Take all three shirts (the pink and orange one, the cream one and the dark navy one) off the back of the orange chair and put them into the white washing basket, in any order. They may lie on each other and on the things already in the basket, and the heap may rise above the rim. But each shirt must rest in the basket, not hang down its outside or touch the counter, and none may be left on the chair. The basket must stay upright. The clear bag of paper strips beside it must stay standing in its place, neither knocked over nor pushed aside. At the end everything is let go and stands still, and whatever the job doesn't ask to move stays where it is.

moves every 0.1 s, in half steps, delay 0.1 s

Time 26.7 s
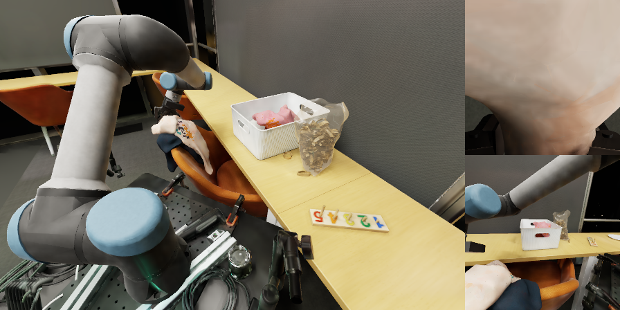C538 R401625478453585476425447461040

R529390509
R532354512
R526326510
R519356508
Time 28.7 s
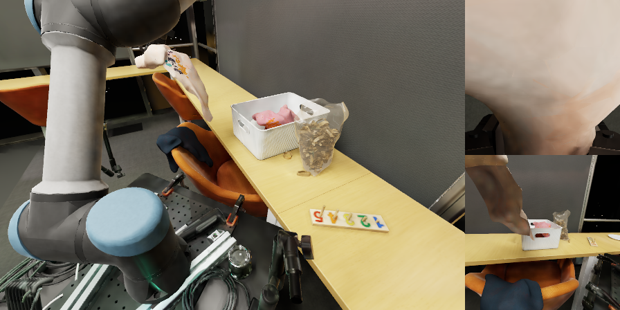C538 R408541481456589489422456456040

R575366495548514486490
R589368488551514485490
R607360481555516484490
R590388484544512486490
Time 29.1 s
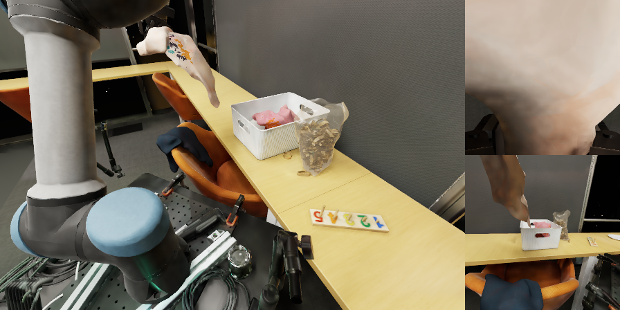C538 R417525481461591510417470453040

R599384482548514486490
R605378479551514485490
R616366475557516484490
R595392481546512486490
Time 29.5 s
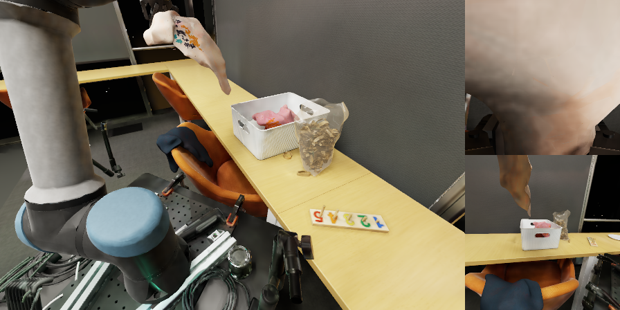C538 R429512479467589531413484454040

R600384478548514486490
R604380477551514485490
R616366475555516484490
R595392479544512486490
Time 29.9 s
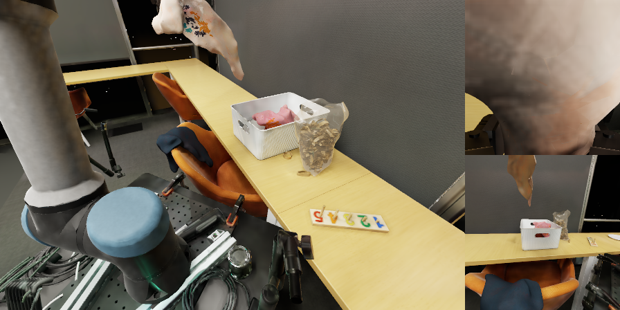C538 R439500477473584547410496456040

R600384478542512487490
R604380475540512487490
R583402480531508491490
R561428483522506493490
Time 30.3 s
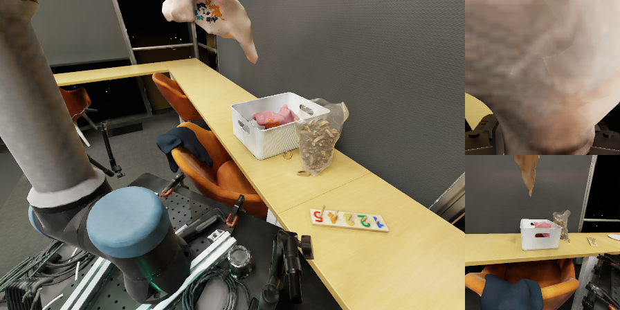C538 R451486475481575563408509461040

R538454488513504497490
R520474492507502497490
R512486494
R507490495
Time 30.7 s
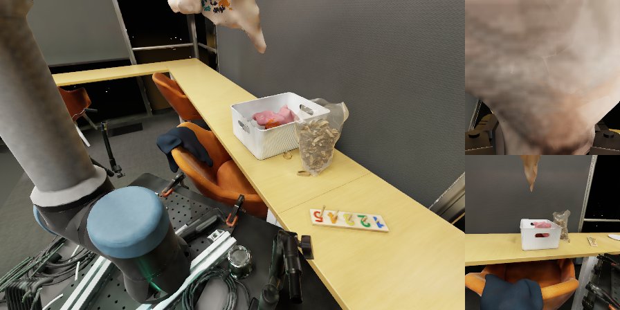C538 R457480474484571568408513464040

R505492497
R502496498
hold
hold
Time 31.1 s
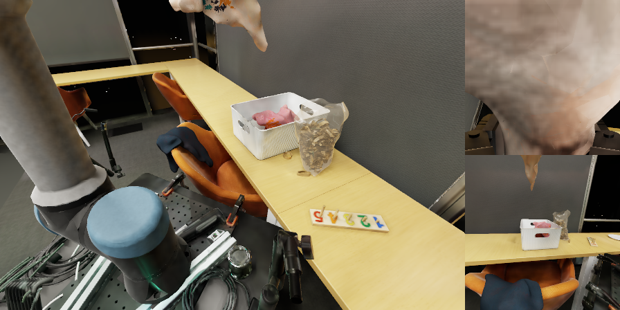C538 R458479473484571569408514464040

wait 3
R518520504
R567570511
R638644515496498499490
R712722506
R689698500
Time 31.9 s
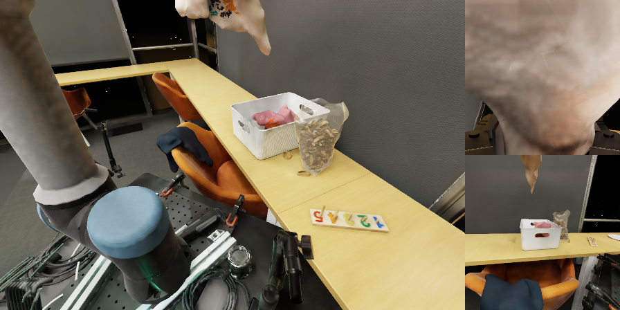C538 R467489474484571569408514464040

R643652496
R666684473
R695722444
R668694448
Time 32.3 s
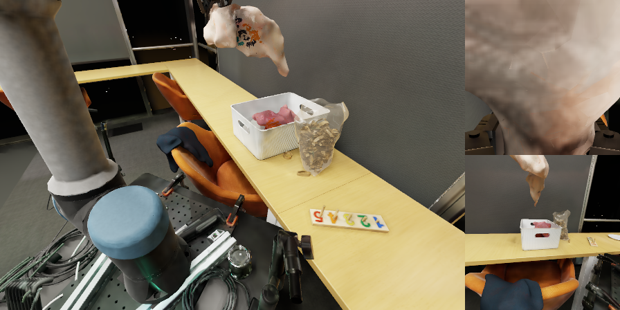C538 R488511473484572568408514463040

R627648455
R629658437502502502490
R626662424
R614652424
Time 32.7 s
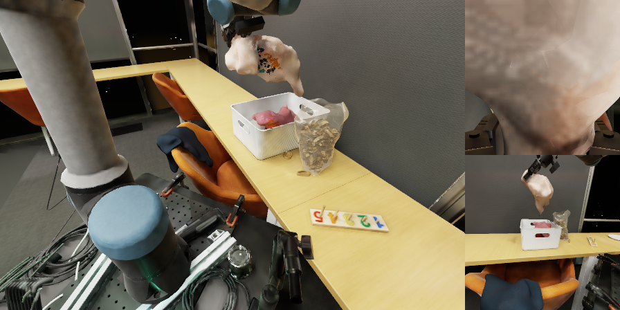C538 R506531466484571568408514464040

R586616440
R555576459
R528544478
R515524489
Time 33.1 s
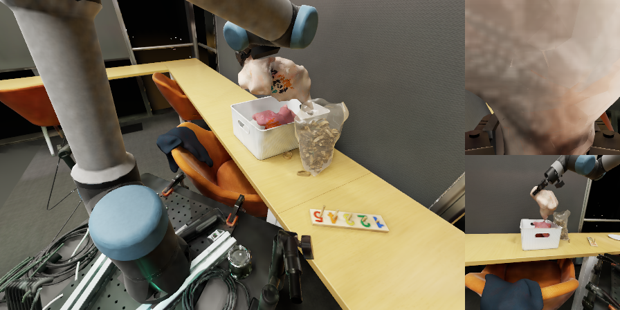C538 R516544459484571569408514464040

R507514495
R504510499
R502506500
hold
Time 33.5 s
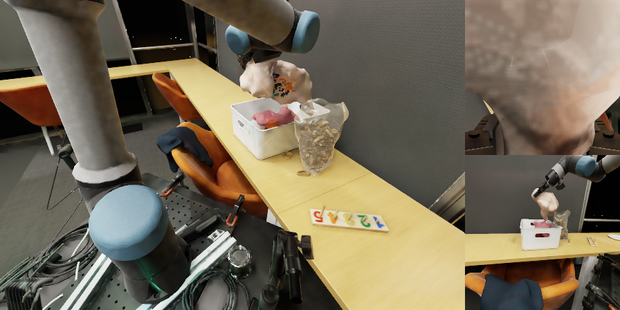C538 R517545459484571569408514464040

hold
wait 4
R500510498
R503522497
R505532495
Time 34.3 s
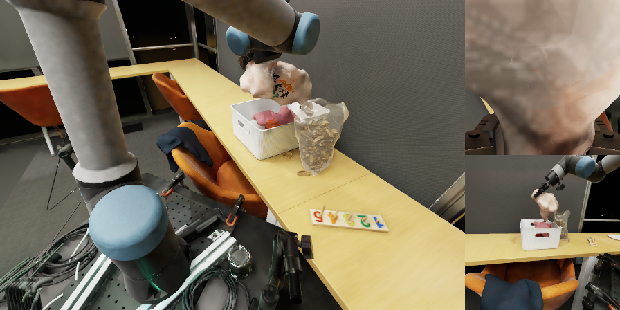C538 R517546459484571569408514464040

R508542494
R510546494
R510548492
R510540494
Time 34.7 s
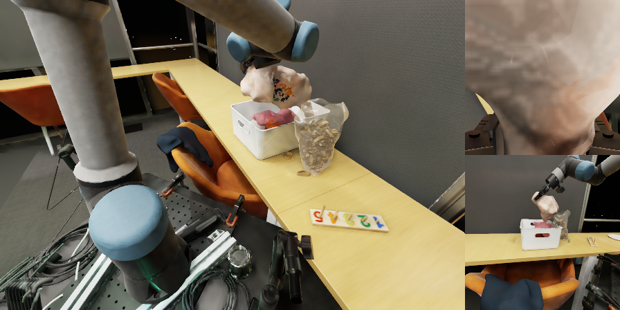C538 R518551458484571569408514464040

R510542494
R510542494
R510546494
R510548492
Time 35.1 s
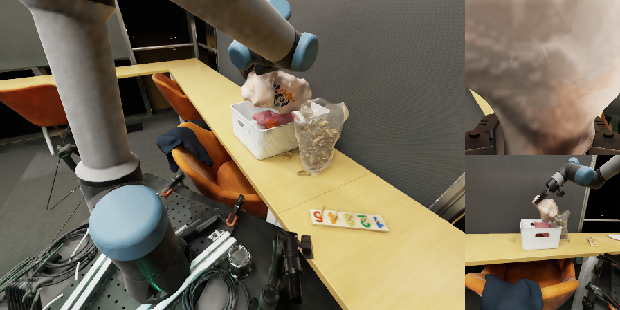C538 R519556458484571569408514464040

R510550492
R510550492
R508542494
R508542494
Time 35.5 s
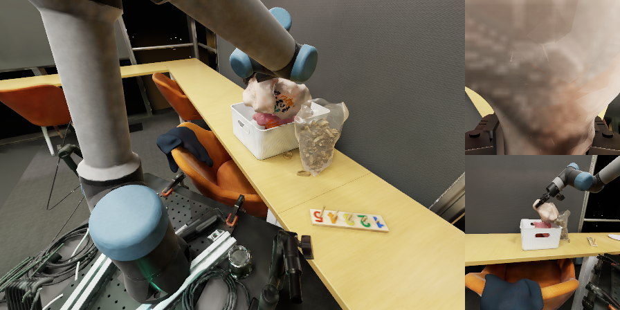C538 R520561457484571569408514464040

R510542494
R510544494
R510548492
R510548492
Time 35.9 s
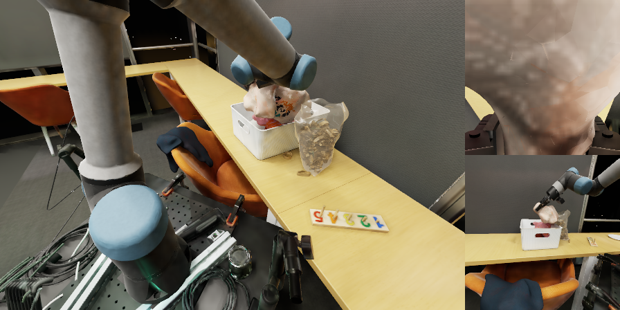C538 R521566456484571569408514464040

R510550492
R510542494
R508538494
R507534495
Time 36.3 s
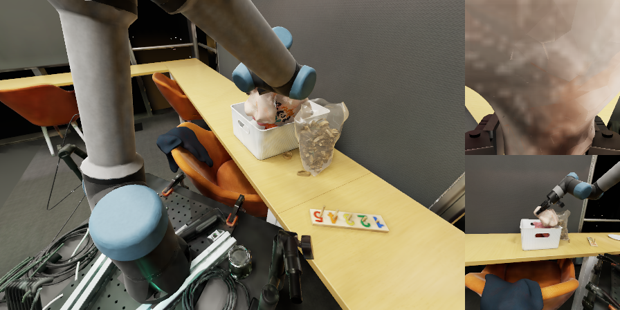C538 R522571456484571569408514464040

R505524495502500500532
R505516495502500500532
R503508497502500500532
R503504497502500500532
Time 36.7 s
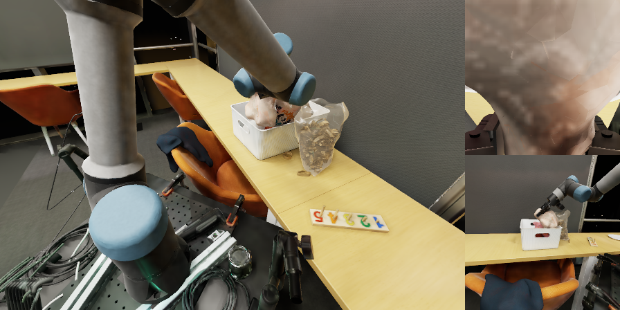C538 R522574455484571569408514464040

R501500496500500500532
R501498494500500500518
R504480484
R506462475
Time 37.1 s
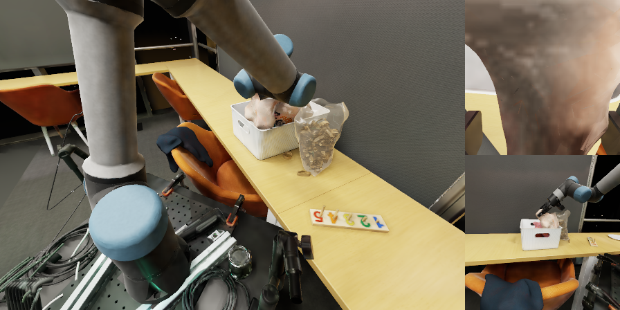C538 R522574455484570569408514464072

R509422459500500500513
R512386447500500500513
R494356454492506498513
R475332466486510497513
